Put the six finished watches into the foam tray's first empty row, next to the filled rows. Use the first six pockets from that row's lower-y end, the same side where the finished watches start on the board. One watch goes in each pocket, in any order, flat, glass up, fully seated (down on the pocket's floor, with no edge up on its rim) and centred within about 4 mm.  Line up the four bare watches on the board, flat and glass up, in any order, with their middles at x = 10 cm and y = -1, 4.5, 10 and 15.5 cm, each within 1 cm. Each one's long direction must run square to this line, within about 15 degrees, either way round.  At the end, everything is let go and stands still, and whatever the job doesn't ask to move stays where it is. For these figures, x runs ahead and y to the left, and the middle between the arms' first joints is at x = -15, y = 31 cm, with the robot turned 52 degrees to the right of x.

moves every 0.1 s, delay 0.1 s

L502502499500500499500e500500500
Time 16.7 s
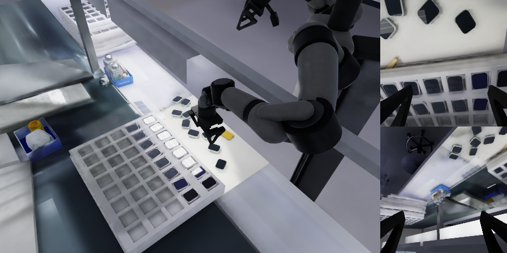C545 R549622507446584510473494404089e642619525 L514675409499600500547501412089e555589334

L506507498502499495500e499500501
L512513497503497489500e498500502
L515518495505494484500e497499504
L516517498508493482500e496499505
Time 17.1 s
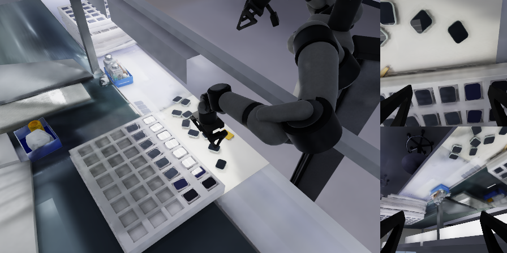C545 R549622507446584510473494404089e642619525 L518680406511599503550497413090e555589335

L516515498511491481500e496498506
L513512499512488481500e496497506
L506507500513485483500e495497507
L497502501514483486500e495496508
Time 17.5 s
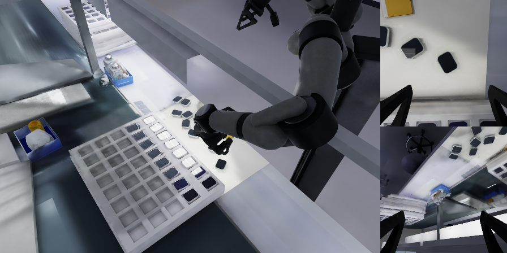C545 R549622507446584510473494404089e642619525 L526686405538590521561493421090e553588337

L488498499514481489500e495495508
L479495496512480492500e495495508
L471492495511480496500e496495507
L468491493510482499500e496495507
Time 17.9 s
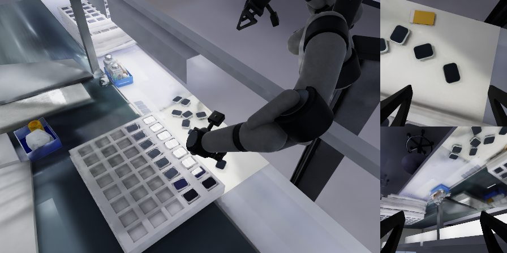C545 R549622507446584510473494404089e642619525 L522686403542576549580494440090e552587340

L469491492508484501500e497495506
L474492493505488502500e497496505
L483494497503493502500e498498503
L492497500502498502500e499499502
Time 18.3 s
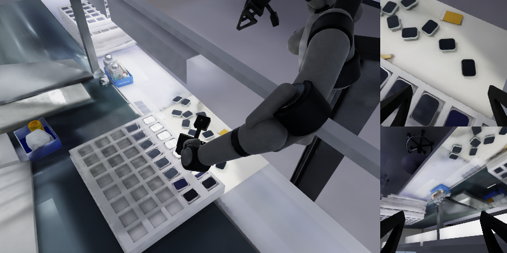C545 R549622507446584510473494404089e642619525 L511683399531571563590499457090e551585342

L498500501
hold
hold
hold
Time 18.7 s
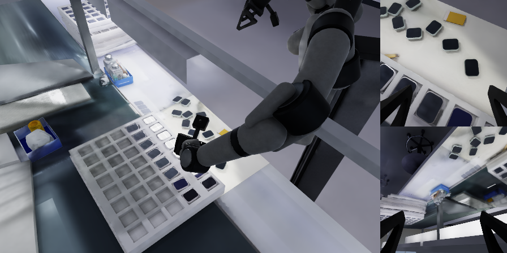C545 R549622507446584510473494404089e642619525 L510682399530570564591500458090e551585342

Re500500500
R498501502e499500501
R497502504499501500500e498501501
R495503507498502500500e497501502
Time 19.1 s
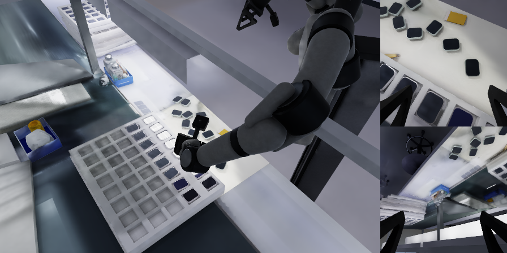C545 R549623508447584510473494404089e642619525 L510682400530570565591500458090e550585342

R493502509498502500500e496501502
R491503511497502500500e495501503
R490503513497503501500e494502503
R489504514497504501500e494503503
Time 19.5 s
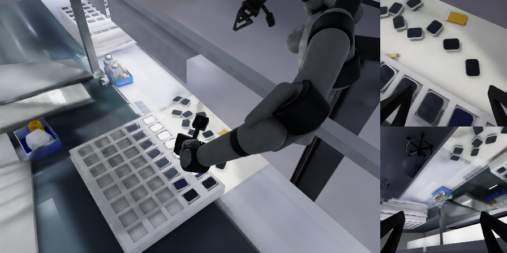C545 R546625511448585508471491405089e640620526 L510682400530570565591500458090e550585342

R488505514496504500500e492503504
R486506514496503500500e491502505
R485506515496504500500e490502505
R484508514495504500500e490503505
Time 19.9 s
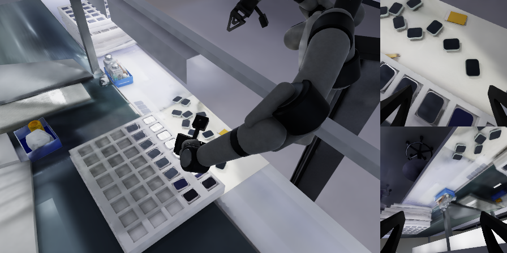C545 R541629517450586506466487407089e637621528 L510682400530570565591500458090e550585342

R483509513495503500500e489503505
R483509512495503500500e488502505
R482510510495503500500e487502505
R481512508495502499500e486502505
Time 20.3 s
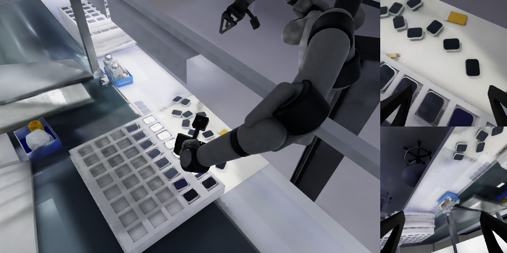C545 R535635521452588502462481409089e632622530 L510682400530570565591500458090e550585342

R481512506496501499500e485501505
R480511503496500499500e484500505
R480513499496500499500e484500505
R481514496496499499500e484500504
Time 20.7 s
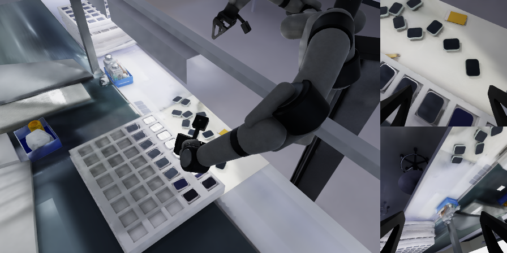C545 R528643522456590496461477411089e626623532 L510682400530570565591500458090e550585342

R481514492496498498500e483499504
R482515489497497498500e482498503
R482513486498496498500e482497503
R483514483499496498500e481496502
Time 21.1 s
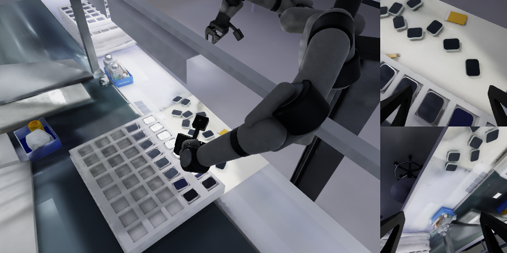C545 R522652518461591489464474410089e620622534 L510682400530570565591500458090e550585342

R485514480499495498500e482495502
R487513477500494498500e482494501
R490514476501493497500e482493501
R492513475501493497500e482492500
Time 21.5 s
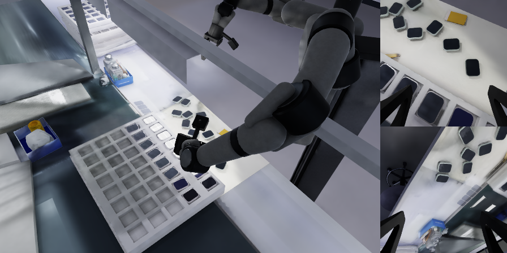C545 R517660508468594485470475408089e612620534 L510682400530570565591500458090e550585342

R494513475502492498500e483491500
R496512475503491498500e484490499
R500513475503491497500e484490498
R501512476504492498500e485490498
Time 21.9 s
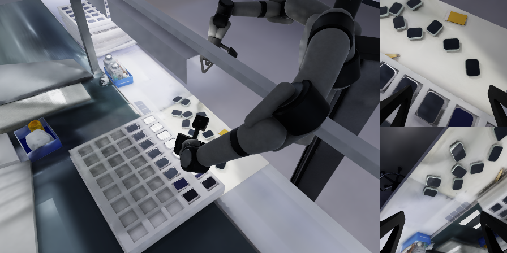C545 R517668497476596484481480404089e606617534 L510682400530570565591500458090e550585342

R503512478504491498500e487489498
R506512479504491498500e487489498
R508511482505491498500e489489497
R509511483505491498500e490489497
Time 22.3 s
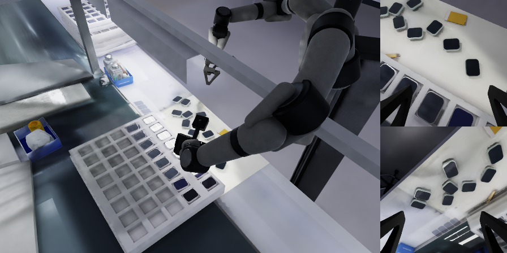C545 R521675487483598487494486401089e600613533 L510682400530570565591500458090e550585342

R509511486505491499500e490489497
R510510489505492499500e492489497
R511510491505493499500e493490497
R510509493504493499500e493491497
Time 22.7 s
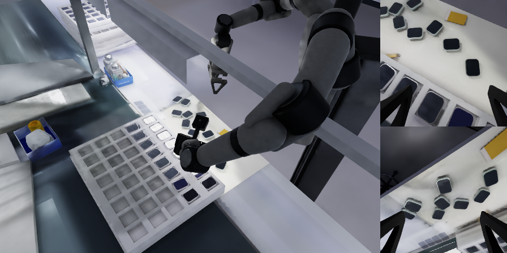C545 R527681481488599492506493400089e597609532 L510682400530570565591500458090e550585342

R509507495504494499500e494492497
R507506497504495499500e494493498
R506506498503496499500e495494498
R505505499503497500500e496495498
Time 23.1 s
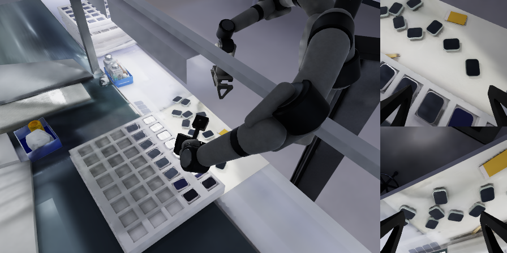C545 R532684478491600496515498401089e595606531 L510682400530570565591500458090e550585342

R503503499502497500500e498496499
Re498498499
Re499499500
hold
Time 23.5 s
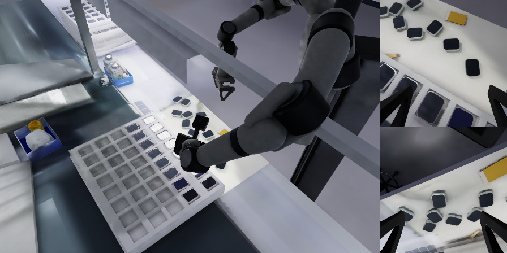C545 R533685478491600498518500402089e594605531 L510682400530570565591500458090e550585342

hold
hold
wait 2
R492505505500504499494
R484510510500508499494
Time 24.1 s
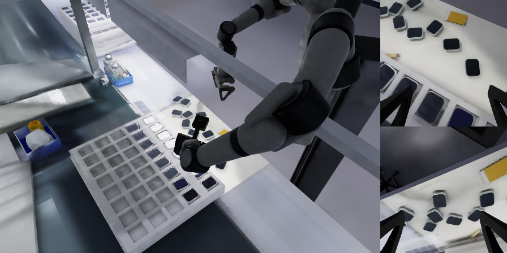C545 R532686478491600499517500401088e594605530 L510682400530570565591500458090e550585342

R477515514501512499488
R473515513500514499488
R477515511499513498488
R477515511499512498489
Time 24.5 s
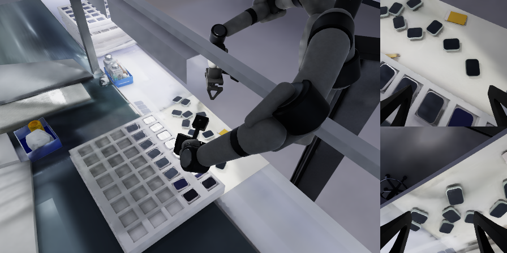C545 R523691485493600501501501400071e589609529 L510682400530570565591500458090e550585342

R474516512500513498493
R476515512500513499500
R476515511499512499500
R475516512499513498500
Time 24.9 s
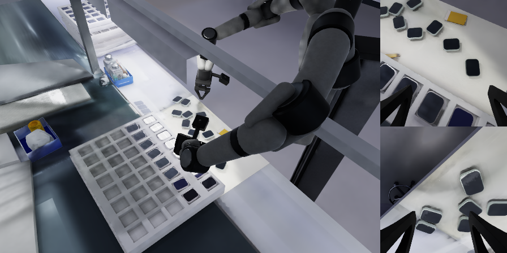C545 R513697491495600502484501401062e584614526 L510682400530570565591500458090e550585342

R477515511499512498500
R479514507498511498500
R481514507499511499500
R484513508500509499500
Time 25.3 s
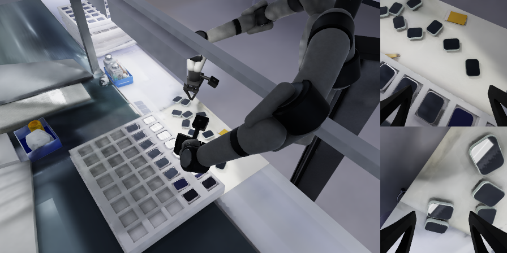C545 R504703496497600501467500405062e578619521 L510682400530570565591500458090e550585342

R487511505499507499500
R491507504500505499500
R494507502500504499500
R495508502500504499500
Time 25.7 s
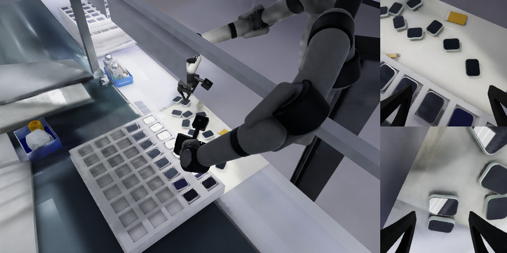C545 R499707499499600501458500409062e574621518 L510682400530570565591500458090e550585342

R496508503500504499500
R498508501500503499500
R498507501500503500500
R498506501
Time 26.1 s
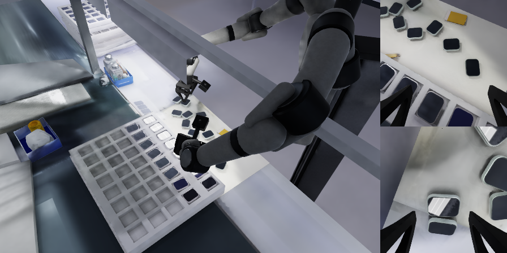C545 R497709500500600501455500411062e572623516 L510682400530570565591500458090e550585342

R497506503499503500500
R497505502499503500500
R498504500
R500502498
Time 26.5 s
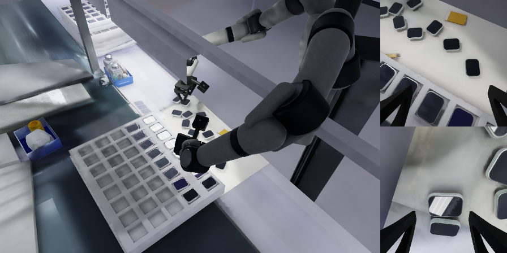C545 R496711501500600501452500412062e571624514 L510682400530570565591500458090e550585342

hold
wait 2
R500503500
R499505500500501500500
R498506499
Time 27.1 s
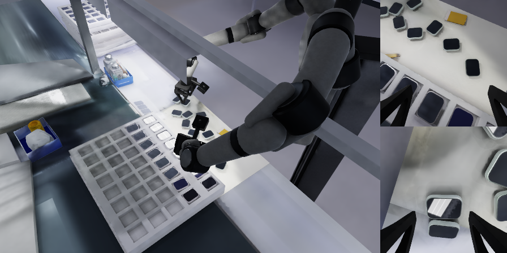C545 R496712500500600500452500412062e571625514 L510682400530570565591500458090e550585342

R498507498
R499506499500501500500
R500506499
R500507500
